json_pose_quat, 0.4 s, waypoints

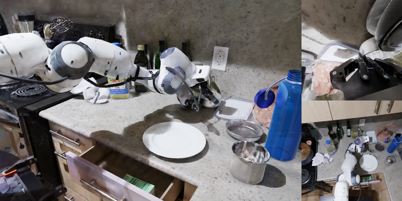R 909 -271 200, 60 -39 -70, 62 78 10, 5. Camera 14 -646 624, 69 59 -42, 65 -76 0
{"arm": {"position": [0.909, -0.271, 0.200], "rotation": [0.379, 0.325, 0.863, -0.083], "gripper": 0.005}}

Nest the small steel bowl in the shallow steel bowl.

{"arm": {"position": [0.802, -0.393, 0.238], "rotation": [0.346, 0.433, 0.819, -0.148], "gripper": 0.000}}
